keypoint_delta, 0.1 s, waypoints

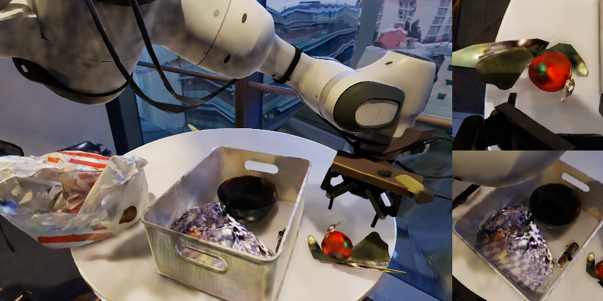R 269 417 485, -8 100 5, -83 -10 55, 84. Camera 544, -1 46 89, 100 2 0

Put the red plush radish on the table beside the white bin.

R500497500501500497495498503
